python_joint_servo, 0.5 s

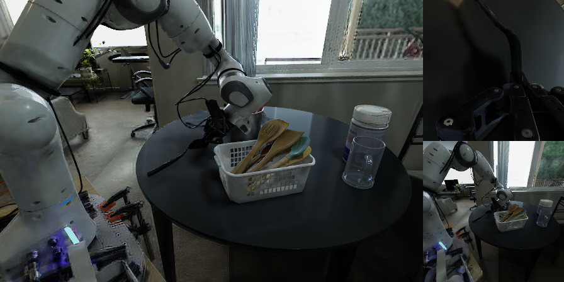R joints 2 40 -8 -100 43 105 -18, 547 101 56, -35 62 -70, 30 78 54, 4. Camera -1 -569 499, 59 67 -46, 74 -68 -3
arm.servo_j([0.038, 0.699, -0.132, -1.750, 0.755, 1.830, -0.312])
arm.gripper.move(0.004)

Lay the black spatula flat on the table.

arm.servo_j([0.013, 0.714, -0.108, -1.739, 0.788, 1.832, -0.342])
arm.gripper.move(0.044)
